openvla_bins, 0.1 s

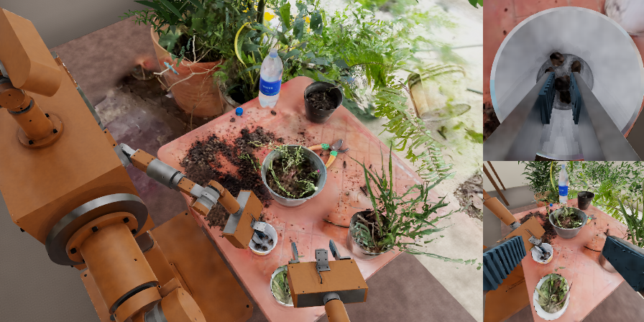R 180 219 915, -7 -47 88, 100 -7 4, 88. L 59 252 1198, 45 62 64, -35 79 -51, 16. Camera 1189, 0 -53 -85

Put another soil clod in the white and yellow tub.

128 128 128 128 128 128 255 128 128 128 128 128 128 89
